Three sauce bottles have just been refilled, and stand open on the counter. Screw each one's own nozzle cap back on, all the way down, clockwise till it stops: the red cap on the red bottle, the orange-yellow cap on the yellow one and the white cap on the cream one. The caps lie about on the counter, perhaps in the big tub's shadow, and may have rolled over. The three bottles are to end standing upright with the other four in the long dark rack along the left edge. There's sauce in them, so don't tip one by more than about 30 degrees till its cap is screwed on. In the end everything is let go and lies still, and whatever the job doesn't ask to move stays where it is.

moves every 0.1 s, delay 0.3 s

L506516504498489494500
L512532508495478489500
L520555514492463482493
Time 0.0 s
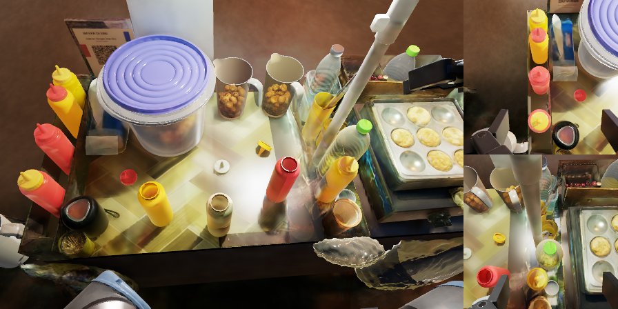C560 R583586332495587549600500509087 L405587318497588548600500505087

L523564516490456479493
L526572518489449478489
L527572518489448480500
L527572518489447483492
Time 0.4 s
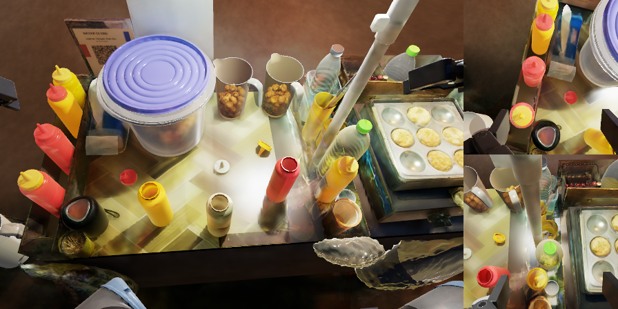C560 R583586332495587549600500509087 L410600321497591541593487536084

L527572517489447484500
L526572517489447486492
L526572518489447488495
L527572518488446491491
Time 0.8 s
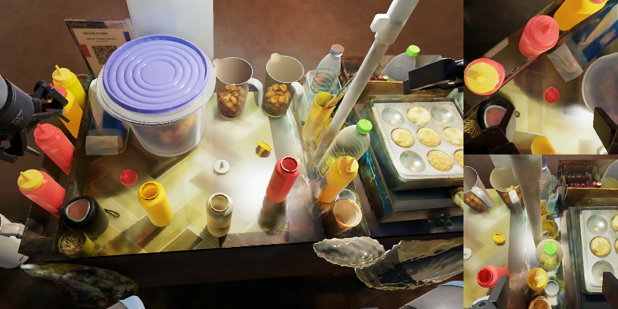C560 R583586332495587549600500509087 L421629328498597525538478590072

L527572518488445493500
L524571515489450495492
L521569514490456497500
L513557508494473499500
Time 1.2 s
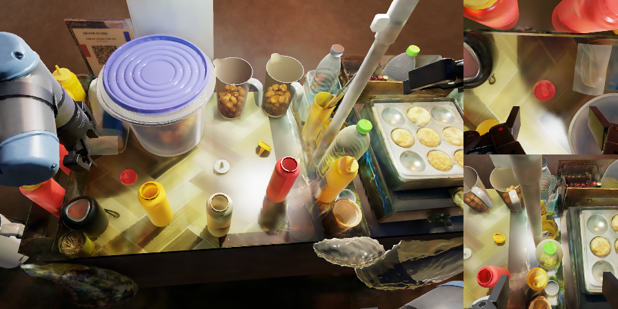C560 R583586332495587549600500509087 L429651334499599512479489597065

L507546504496487500500
L501524500
L501511499
hold
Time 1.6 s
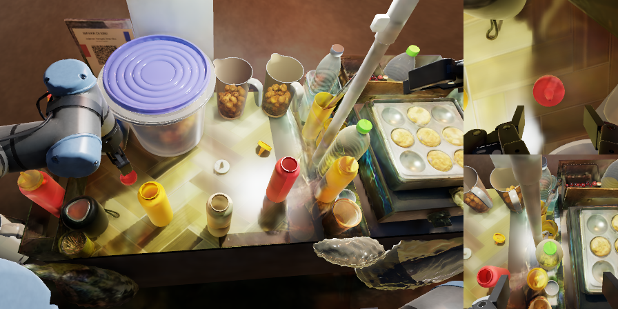C560 R583586332495587549600500509087 L436674339500600501436500577060

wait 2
L500514498
L500528497
L500534498
L500530499
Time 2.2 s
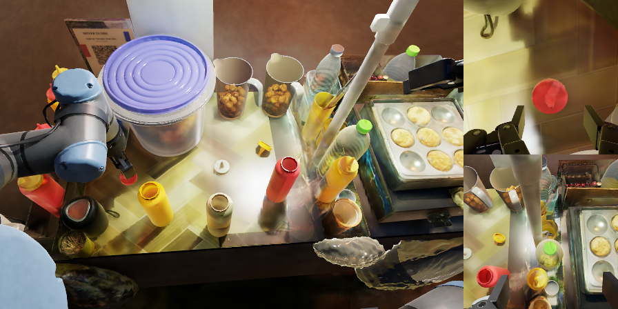C560 R583586332495587549600500509087 L436679339500600500435500576060

L500517500
L500509499
L500501500500500500460
L500501500500500500460
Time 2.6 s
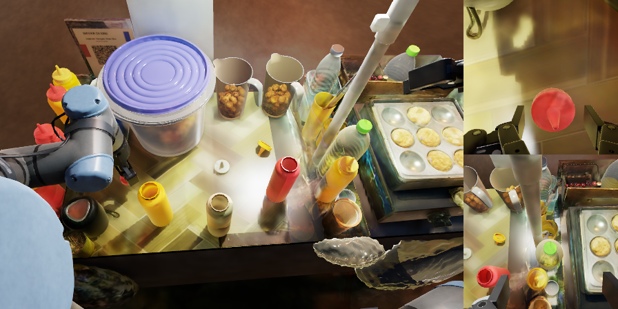C560 R583586332495587549600500509087 L436689338500600500435500576060

L500501500500500500460
L500501500500500500460
L500500500500500500460
L500500500500500500460
